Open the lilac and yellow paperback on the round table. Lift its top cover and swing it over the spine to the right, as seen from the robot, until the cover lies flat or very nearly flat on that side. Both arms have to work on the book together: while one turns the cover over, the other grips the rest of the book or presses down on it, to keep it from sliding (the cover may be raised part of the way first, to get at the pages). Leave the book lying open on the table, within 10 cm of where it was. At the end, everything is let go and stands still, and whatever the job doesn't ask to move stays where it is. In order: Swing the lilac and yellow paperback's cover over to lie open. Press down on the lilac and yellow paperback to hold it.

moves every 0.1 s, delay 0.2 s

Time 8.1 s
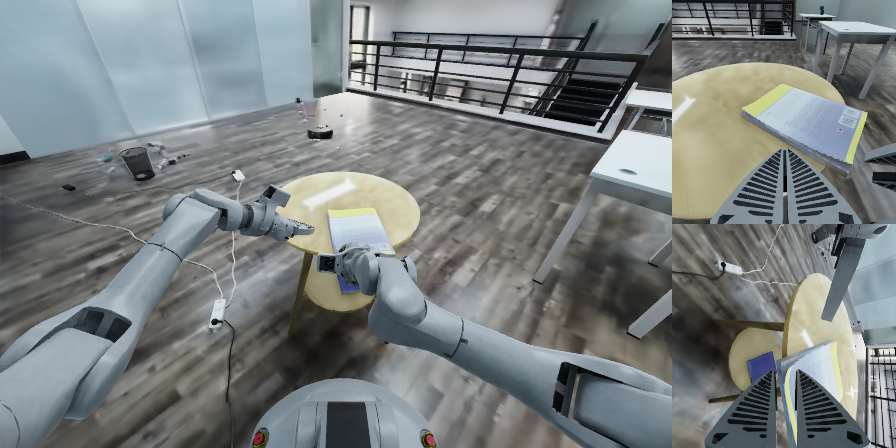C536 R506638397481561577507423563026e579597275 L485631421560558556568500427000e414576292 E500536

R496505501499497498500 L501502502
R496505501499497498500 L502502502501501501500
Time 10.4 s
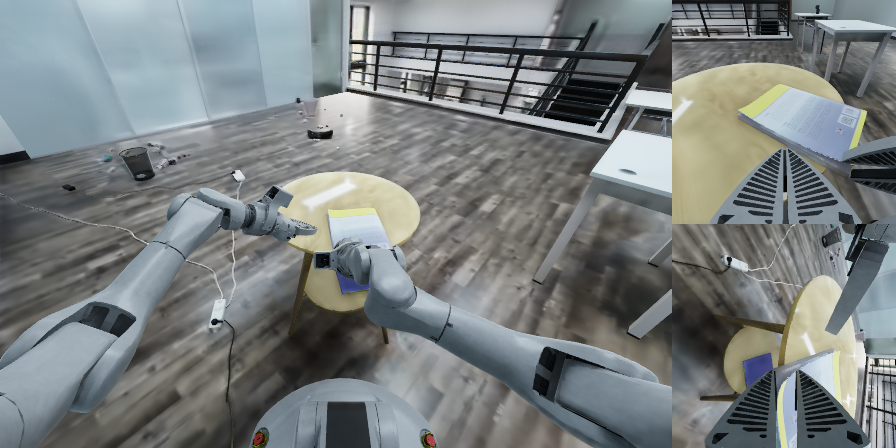C536 R503640404481562576499423563026e576596279 L486632422561558555566501425000e415576294 E500536

R502495504503501501500 L507505509500503500500
R502496503 L504500508
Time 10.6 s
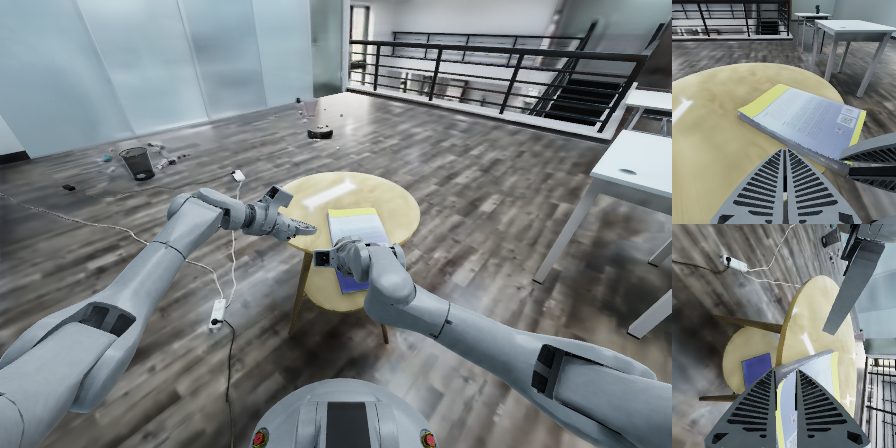C536 R503640405481562576499423563026e575596280 L486632422561558554566501425000e415575294 E500536

R502499501506501501500 L506500506
R503498501510501502500 L510504505
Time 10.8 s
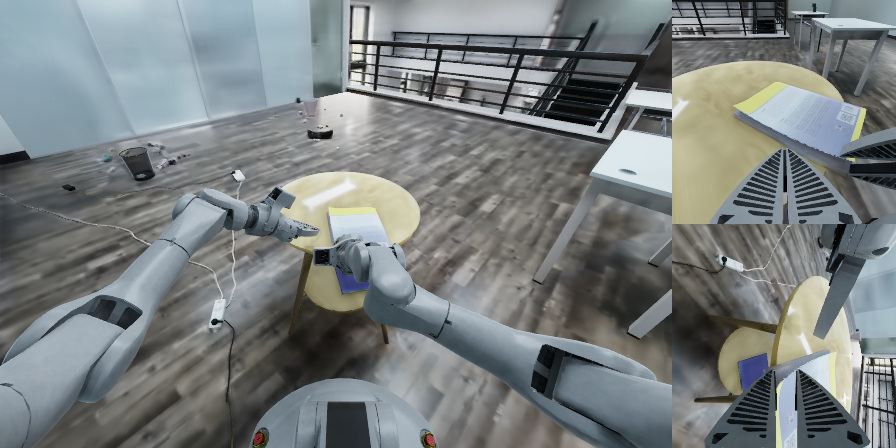C536 R502638406481560577499421561026e575596279 L488634423562558553565501424000e416574296 E500536

R503500498510502503500 L512505505
R504501499509502504500 L512505506
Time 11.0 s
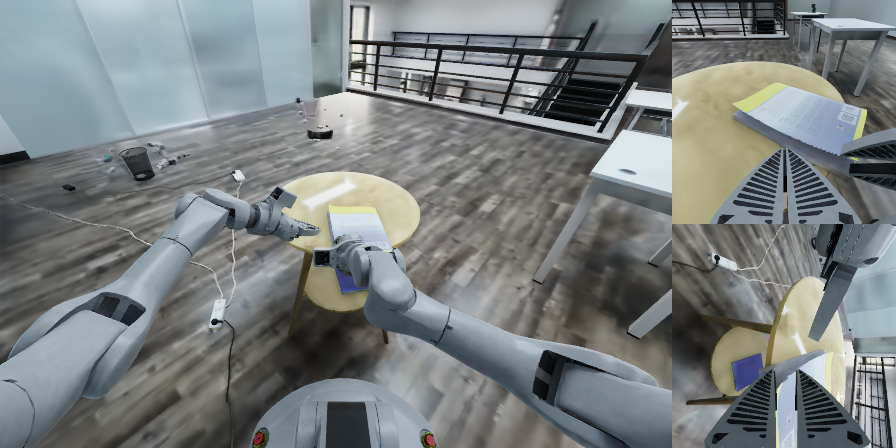C536 R502636407480555581501417556026e575597277 L489635424562558553565501424000e417574297 E500536

R504501500509503504500 L513505506
R505503500508503504500 L513505505
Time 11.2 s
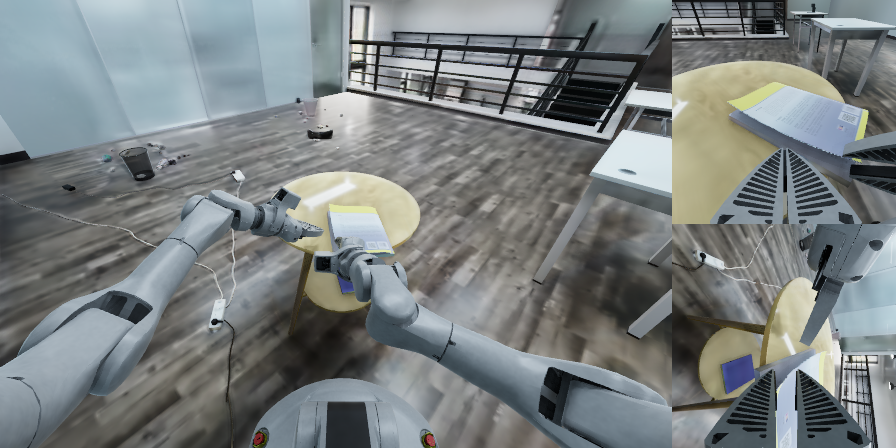C536 R503635407480548586503413549026e575599272 L491636425562558553565501424000e419574298 E500536

R504505499505502504500 L510503504
R505504500505503505500 L510503504
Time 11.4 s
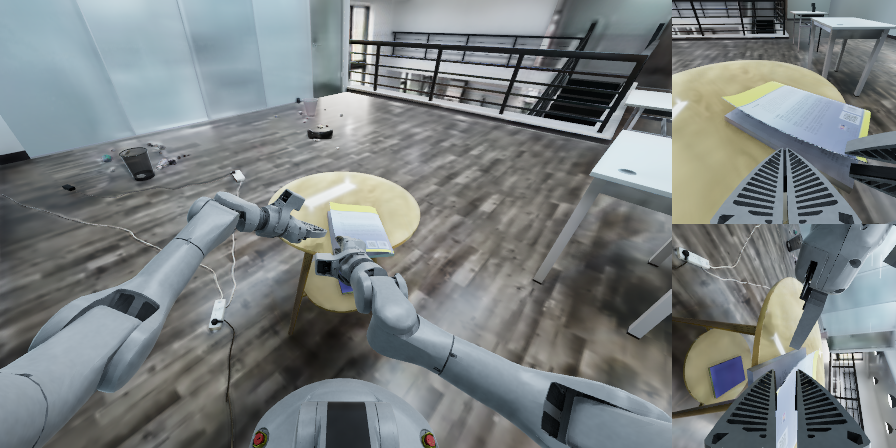C536 R503633408480542589506410544026e575600269 L493637425562558553565501424000e420574299 E500536

R507502502507504505500 L511503505
R506503501507503505500 L511503504
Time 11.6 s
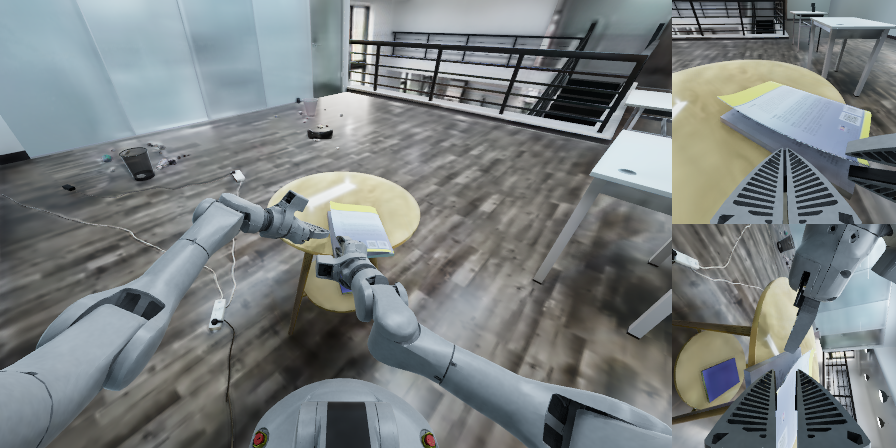C536 R504633409480535591510408538026e574601266 L496639426562558553565501424000e422575300 E500536

R505504500505502504500 L509502504
R505505499504502505495 L508501504
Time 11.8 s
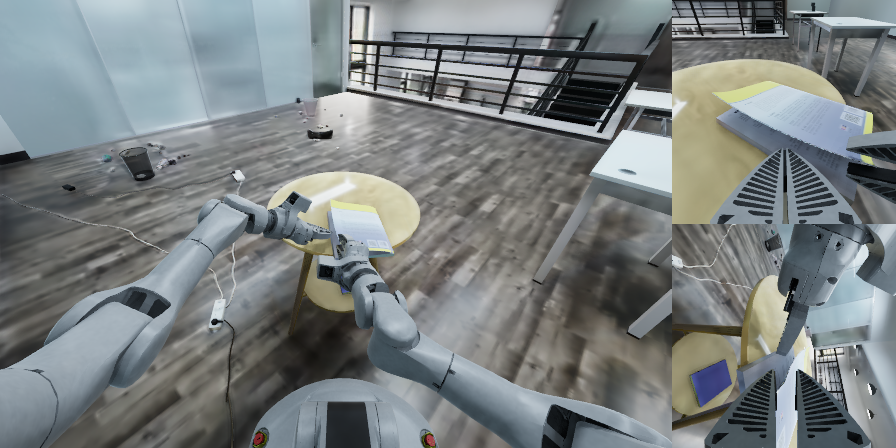C536 R505631410482529594515406532026e572602263 L498640426562558553565501424000e424575301 E500536

R505504500503503506495 L508500504
R504505499502502505495 L508500504
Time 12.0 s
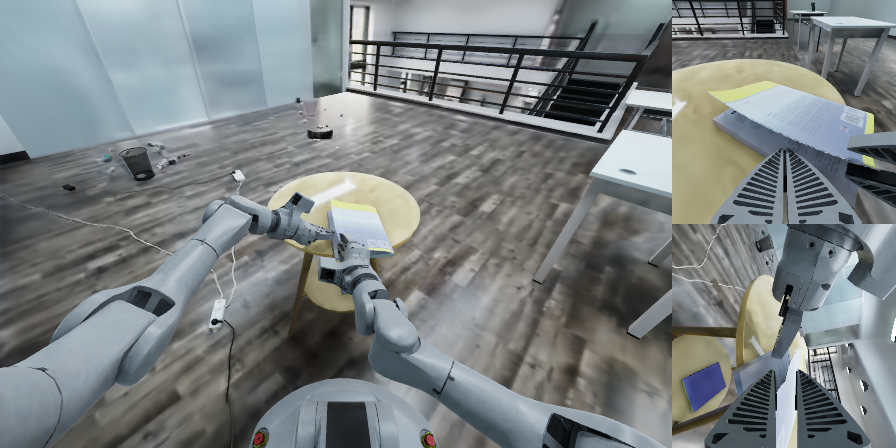C536 R506631410482525595517406528026e571603261 L500640427562558553565501424000e424575301 E500536

R503504499502502505500 L507501503
R504504499502502504500 L507500503
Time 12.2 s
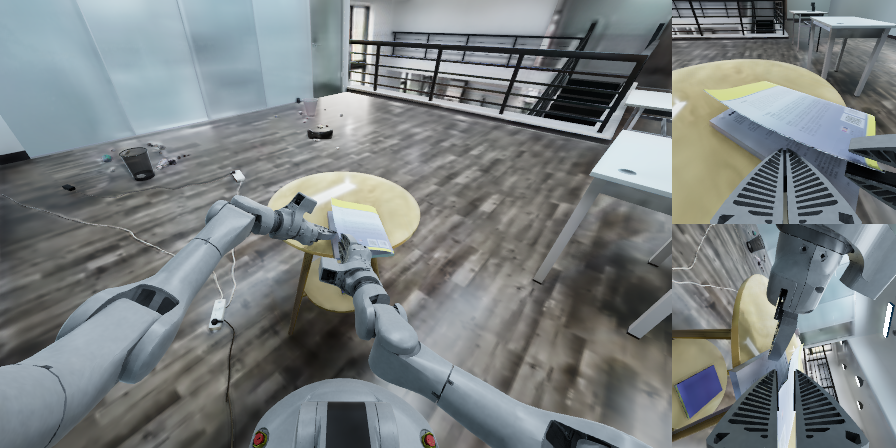C536 R507630410482521596522406524021e570603259 L502641427562558553565501424000e426574302 E500536

R503505498501501503500 L505500503
R504503499502502505495 L504500503
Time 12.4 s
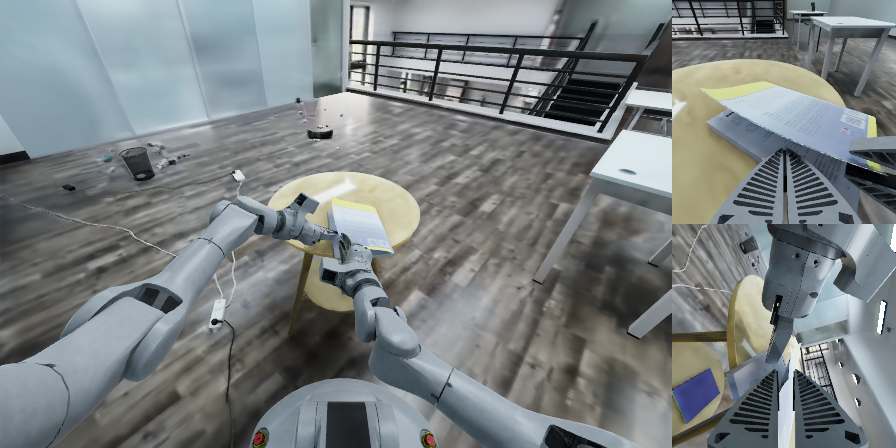C536 R507630411483518597525406522020e569603259 L503641428562558553565501424000e427574303 E500536

R505502500503502506495 L504500503
R504504499503502506500 L504500502
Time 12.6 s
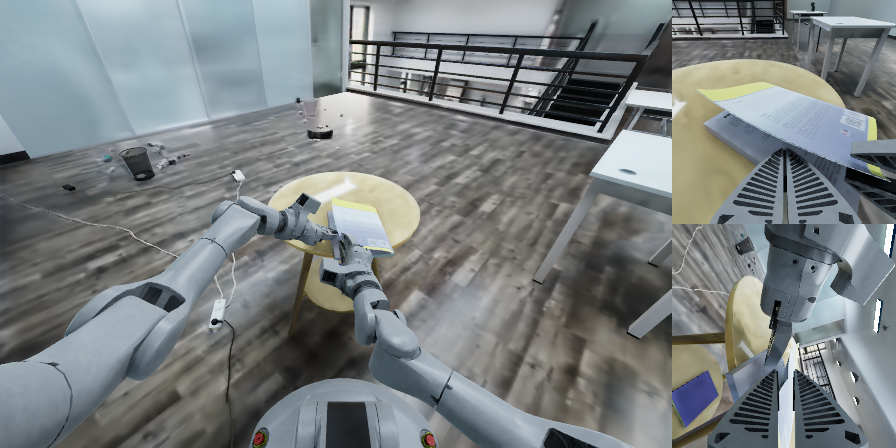C536 R507629411483515597529406520018e568604257 L504642428562558553564501424000e428574303 E500536

R505504499503502506500 L504500502
R504504499502502505500 L502500502
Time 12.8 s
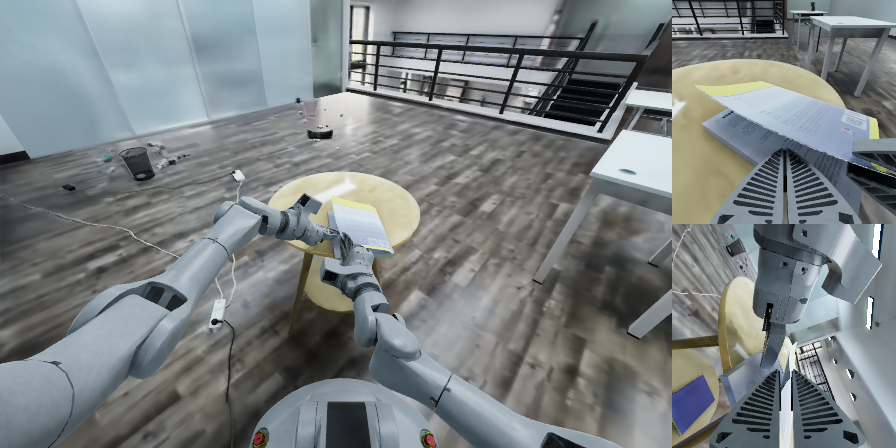C536 R508629411484512598532407517014e567604257 L505642428562558553565501424000e428574304 E500536

R504504499502502504500 L501500502
R504503500503502505500
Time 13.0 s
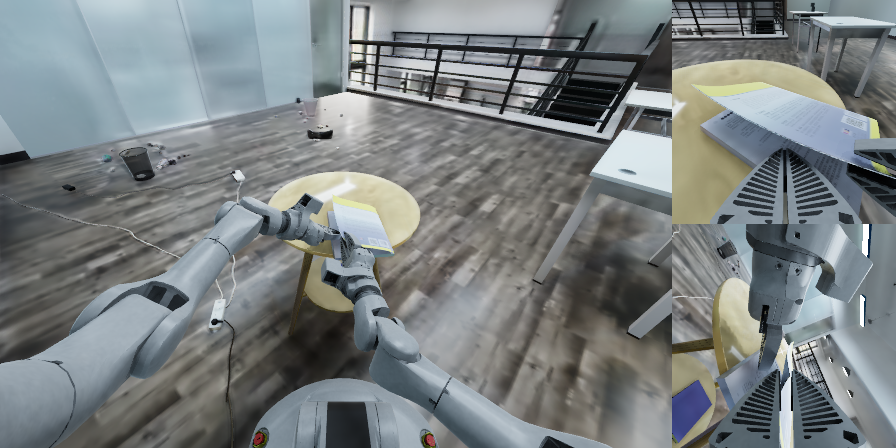C536 R509628411485508598537408513014e565604256 L506642428562558553565501424000e429574304 E500536

R505503500503502506500 L500501501
R505503500503503507500
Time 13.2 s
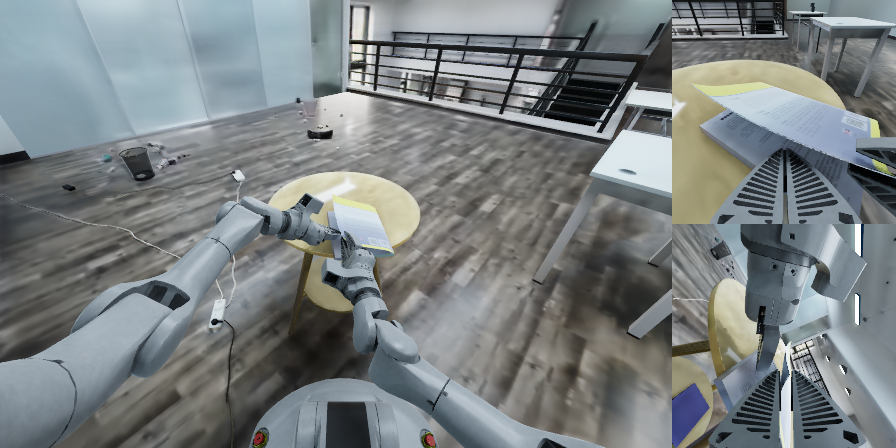C536 R509627411486505599540409510014e564604255 L506642428562558553564501424000e429574304 E500536

R504503500502502505500
R502505499501501502495 L500502500
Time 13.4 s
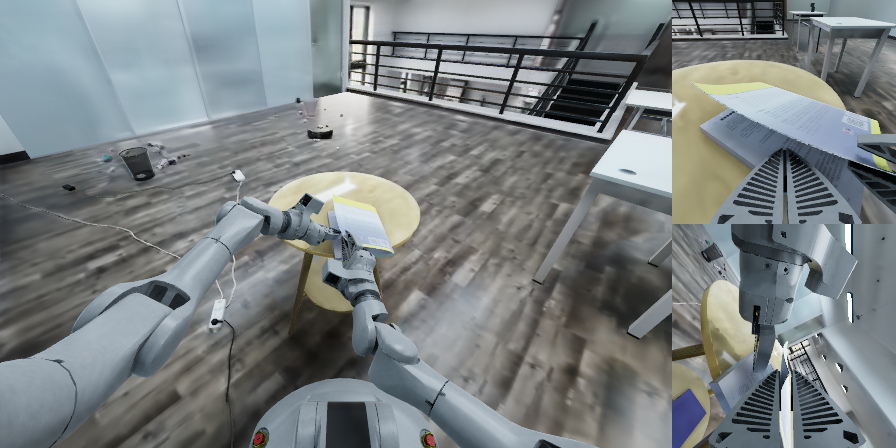C536 R510627412487501599544411507014e563604255 L506642429562558553564501424000e429574304 E500536

R502505499500501500495 L500503500
R502505499499500500495 L500504500
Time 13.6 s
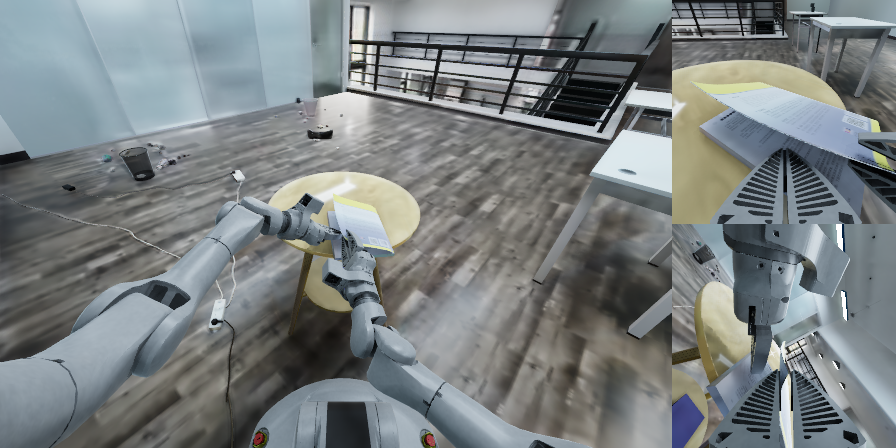C536 R510626412488499599547412505013e561604255 L506642429562558553564501424000e429574304 E500536

R502504499499500500495 L499505500
R502504499499500500495 L499505500
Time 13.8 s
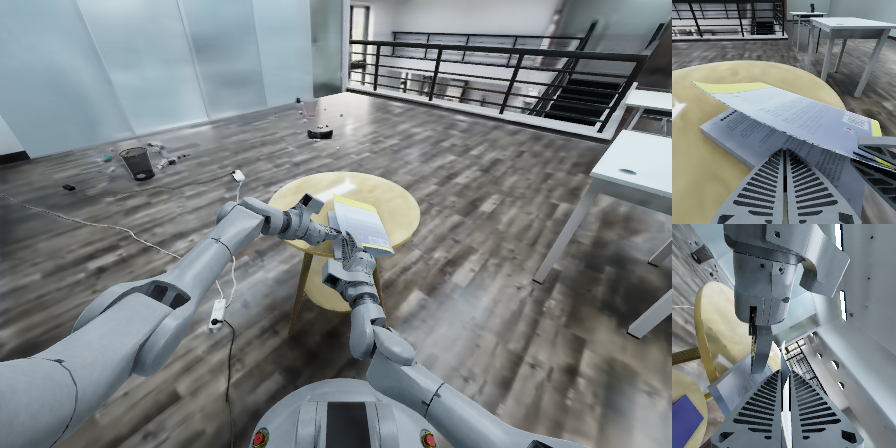C536 R510627412488499599547412504007e561604255 L506642429562557553564501423000e429574304 E500536

R502504499 L499505499
R502503499 L498505498
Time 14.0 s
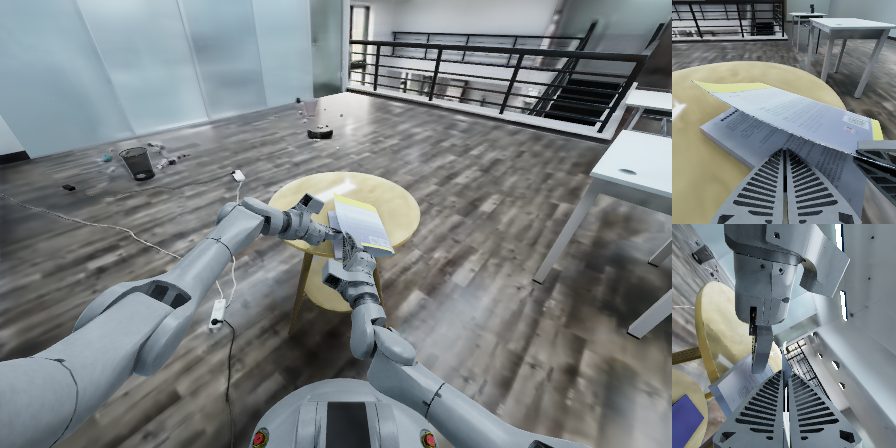C536 R510627412488499599547412505003e561604255 L507642429562557553564501423000e429574304 E500536

R502503499 L498505498
R502503499499501500508 L498505498
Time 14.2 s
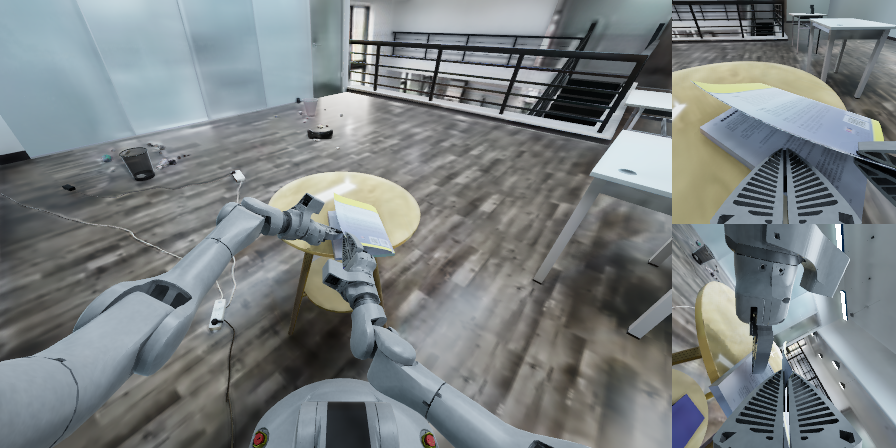C536 R510627412488499599547412505003e561604255 L507642429562557553564501423000e429574304 E500536

R502503499 L498505498
R502503500 L498505498
R502503500 L498505498
R502503499 L498505498
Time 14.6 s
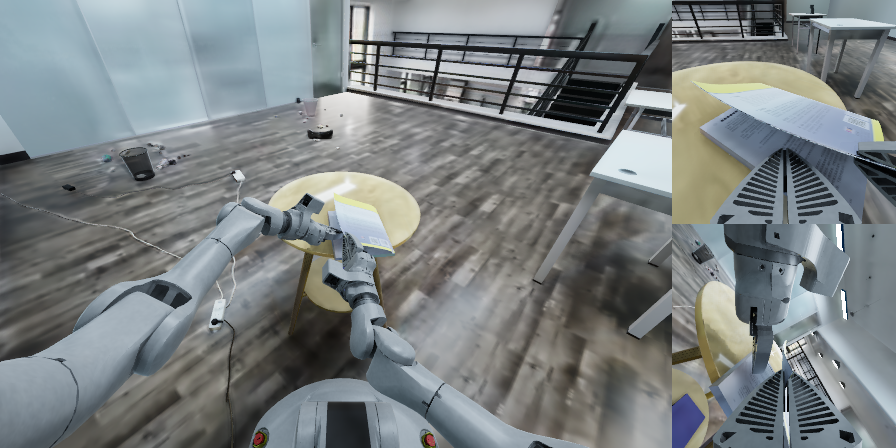C536 R510627412488499599547412505003e561604255 L507642429562557553564501423000e429574304 E500536

R503497500499500504500 L498505498
R504491502499500507500 L498505498
R504489502499500507500 L498505499
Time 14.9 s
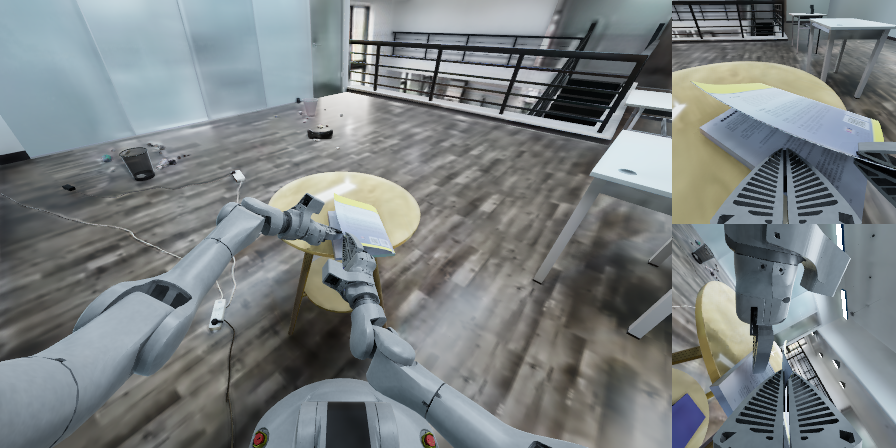C536 R510627412488499599547412505003e561604255 L507642429563557553564501423000e429574304 E500536

R506488502499500508500 L498505498
R507486501500500510500 L499505498
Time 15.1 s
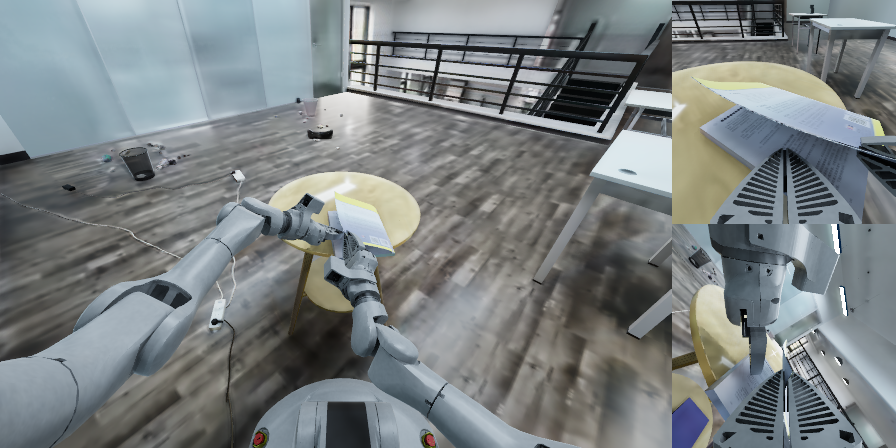C536 R511626412488500599552414506003e562604255 L507642429562557553564501423000e429574304 E500536

R508486501500500510500 L499505498
R508487501499500510500 L498505498
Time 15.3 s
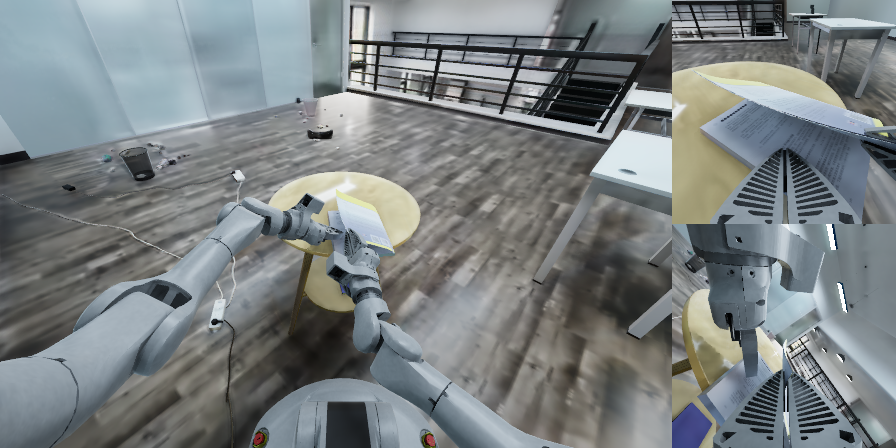C536 R513623412489500599558419507003e562604254 L507642429562557553564501423000e429574304 E500536

R508488501499500510500 L498505498
R509488501499500510500 L499505498
